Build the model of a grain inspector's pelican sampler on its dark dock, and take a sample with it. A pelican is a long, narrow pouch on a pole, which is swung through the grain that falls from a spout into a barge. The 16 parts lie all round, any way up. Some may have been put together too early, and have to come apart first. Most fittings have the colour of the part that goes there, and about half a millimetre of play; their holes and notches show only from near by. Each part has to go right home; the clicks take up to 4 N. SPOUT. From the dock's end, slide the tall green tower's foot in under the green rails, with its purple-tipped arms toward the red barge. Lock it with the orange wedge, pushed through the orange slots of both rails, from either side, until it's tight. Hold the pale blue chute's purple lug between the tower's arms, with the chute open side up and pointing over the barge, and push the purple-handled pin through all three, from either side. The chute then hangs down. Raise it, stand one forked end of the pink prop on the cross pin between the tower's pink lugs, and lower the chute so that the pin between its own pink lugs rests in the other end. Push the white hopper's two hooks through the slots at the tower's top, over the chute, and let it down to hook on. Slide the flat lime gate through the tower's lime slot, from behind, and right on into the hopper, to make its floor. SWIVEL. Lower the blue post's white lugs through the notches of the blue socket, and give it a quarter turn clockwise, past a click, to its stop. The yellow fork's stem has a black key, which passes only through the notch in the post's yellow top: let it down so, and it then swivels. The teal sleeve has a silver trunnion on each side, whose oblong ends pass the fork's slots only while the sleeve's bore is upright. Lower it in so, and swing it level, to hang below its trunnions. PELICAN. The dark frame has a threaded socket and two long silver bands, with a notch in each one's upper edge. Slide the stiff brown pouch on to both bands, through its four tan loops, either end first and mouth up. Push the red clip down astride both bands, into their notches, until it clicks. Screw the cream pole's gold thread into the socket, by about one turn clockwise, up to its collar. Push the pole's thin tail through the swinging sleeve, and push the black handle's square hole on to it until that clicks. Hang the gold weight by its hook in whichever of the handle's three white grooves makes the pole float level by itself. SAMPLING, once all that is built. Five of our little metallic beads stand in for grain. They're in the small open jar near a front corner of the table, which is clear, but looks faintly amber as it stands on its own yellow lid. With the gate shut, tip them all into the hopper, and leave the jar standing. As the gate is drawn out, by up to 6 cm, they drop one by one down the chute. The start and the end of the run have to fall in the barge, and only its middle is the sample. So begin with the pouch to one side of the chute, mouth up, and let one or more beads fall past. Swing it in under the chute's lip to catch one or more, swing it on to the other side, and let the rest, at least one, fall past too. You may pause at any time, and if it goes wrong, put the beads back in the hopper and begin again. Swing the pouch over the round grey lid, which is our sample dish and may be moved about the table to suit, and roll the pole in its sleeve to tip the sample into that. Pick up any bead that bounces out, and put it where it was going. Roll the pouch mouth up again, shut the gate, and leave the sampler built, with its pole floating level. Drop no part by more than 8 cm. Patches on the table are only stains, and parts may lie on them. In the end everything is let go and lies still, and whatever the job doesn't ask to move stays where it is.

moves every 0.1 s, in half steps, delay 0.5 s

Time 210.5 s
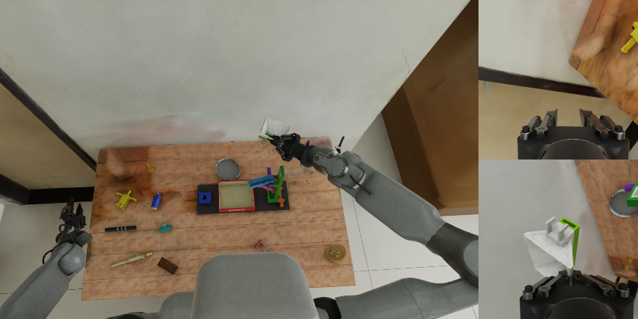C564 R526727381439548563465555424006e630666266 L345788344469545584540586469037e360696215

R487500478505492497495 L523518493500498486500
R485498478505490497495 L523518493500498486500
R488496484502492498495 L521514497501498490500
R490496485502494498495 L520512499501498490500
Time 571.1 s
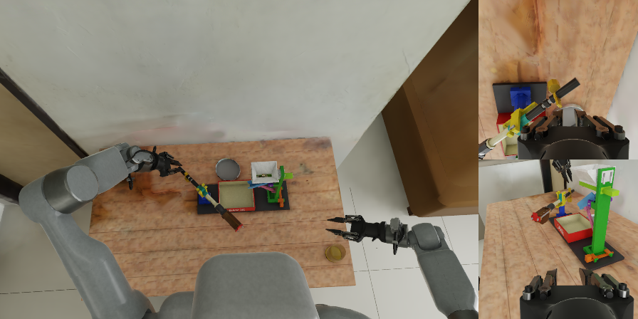C564 R584781320417550525531503595037e638698220 L447780377545586526483480596020e410649300

R477484523500492498500 L498502502501508506500
R477484523499492496500 L496502501499508506500e494504499
R477484523499492496500 L498502502499508504500e490506499
R475484523500492498500 L499502506502506502500
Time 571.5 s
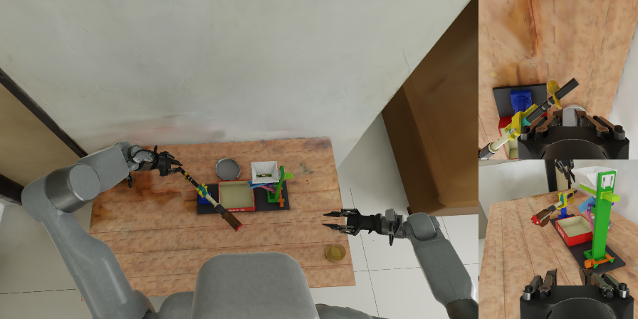C564 R580779324417551520526504596037e639698227 L447781377544586525488478597020e411649300

R477486521500492498500 L500502502501506504500
R479486521501492496500 L500502502501508504506
R477482523501492496500 L500502502501508504506
R477482521499492496500 L498502502501506504500
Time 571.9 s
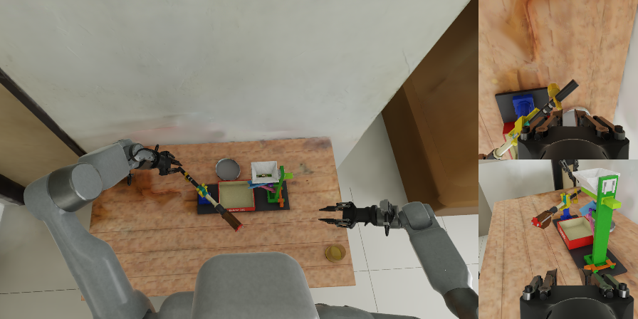C564 R576776328417553516522505598037e639697233 L446781377542588522495478597020e411649301

R477482521499492494500 L498502500501508504500e492506499
R479482521501492494500 L498502502501508504500e490508499
R477482521501492494500 L499502504499506504500
R477484519499492494500 L499502504499506504500
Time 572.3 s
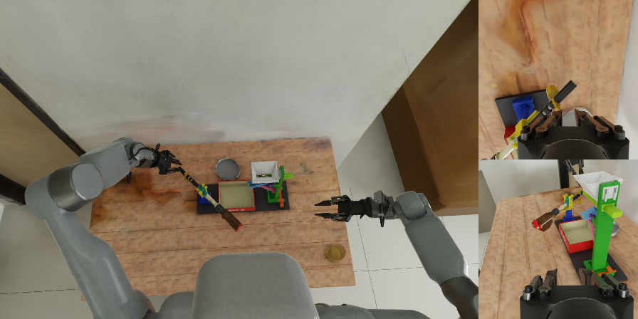C564 R572774332418555511517505598037e640697238 L446781378541589521500477597023e411650301

R477482521499492496500 L499502504501508504500
R479482521501492494500 L500502502501508504500
R479480521501492492500 L500502502501508504500e494506499
R479478519499492492500 L500502502501508506500e490506499
